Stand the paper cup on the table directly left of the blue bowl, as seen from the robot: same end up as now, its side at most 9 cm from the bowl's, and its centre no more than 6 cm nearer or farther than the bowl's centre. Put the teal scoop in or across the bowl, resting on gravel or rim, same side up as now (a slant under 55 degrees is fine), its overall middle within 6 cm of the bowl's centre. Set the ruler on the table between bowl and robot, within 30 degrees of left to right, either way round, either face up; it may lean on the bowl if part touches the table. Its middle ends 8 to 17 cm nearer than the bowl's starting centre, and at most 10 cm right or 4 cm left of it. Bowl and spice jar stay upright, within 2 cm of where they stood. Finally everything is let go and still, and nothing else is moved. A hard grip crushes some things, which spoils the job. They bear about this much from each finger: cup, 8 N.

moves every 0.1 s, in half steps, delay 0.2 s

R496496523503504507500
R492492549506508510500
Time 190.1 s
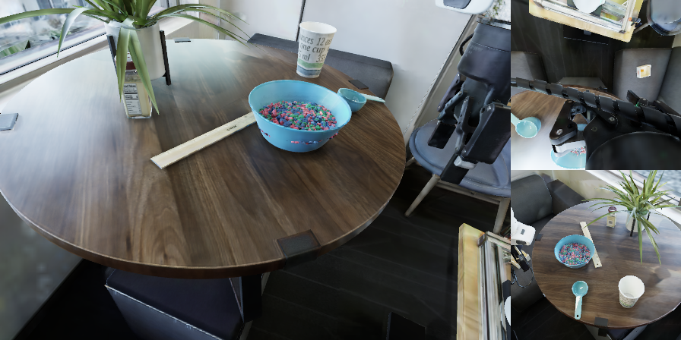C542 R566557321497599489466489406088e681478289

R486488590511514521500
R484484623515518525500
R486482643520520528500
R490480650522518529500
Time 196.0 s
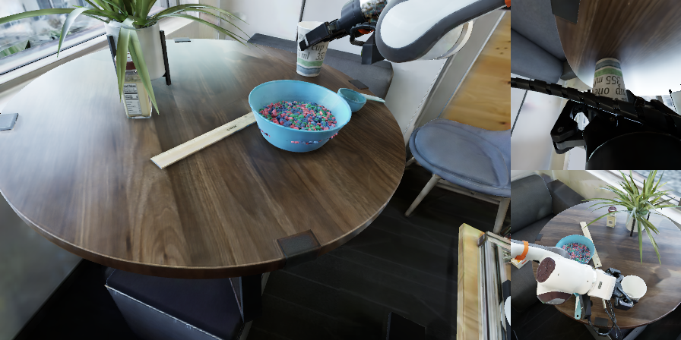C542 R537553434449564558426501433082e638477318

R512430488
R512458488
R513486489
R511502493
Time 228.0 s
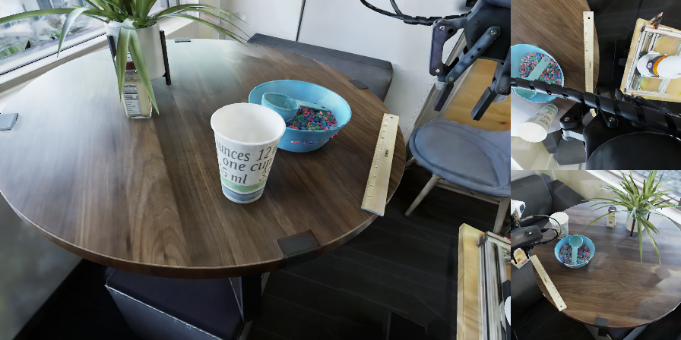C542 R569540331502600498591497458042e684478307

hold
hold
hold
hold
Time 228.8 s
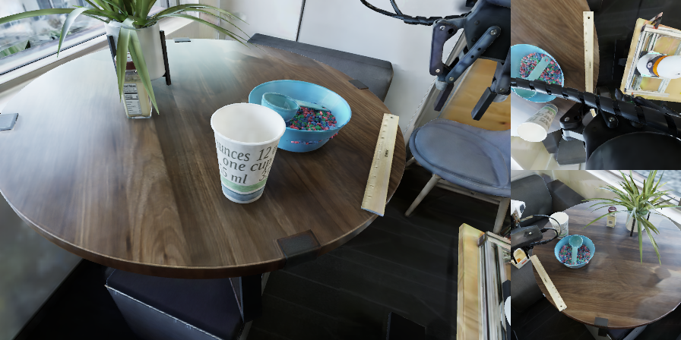C542 R569540331502600498591497458042e684478307

hold
hold
hold
hold
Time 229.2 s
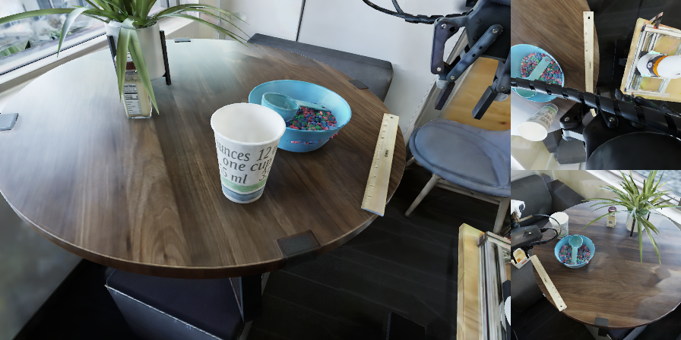C542 R569540331502600498591498458042e684478307

done
